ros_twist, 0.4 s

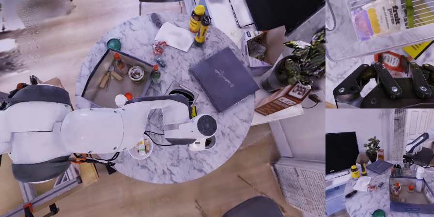R 656 -276 59, -1 5 -100, 95 32 0, 43. Camera 500 -288 942, 10 20 -98, 90 -44 0

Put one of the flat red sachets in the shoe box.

twist: {linear: {x: -0.001, y: 0.039, z: 0.254}, angular: {x: -0.03, y: 0.00, z: -0.01}}
gripper: {position: 0.003}
